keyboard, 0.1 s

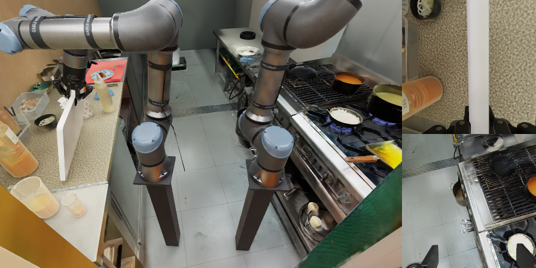R 531 30 913, 1 88 48, 100 3 -6, 88. L -532 461 706, -40 91 -9, 89 41 21, 20. Camera 728, 0 67 74, 100 1 0

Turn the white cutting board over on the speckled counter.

L> a1 r4 w1 i1 l3 x20
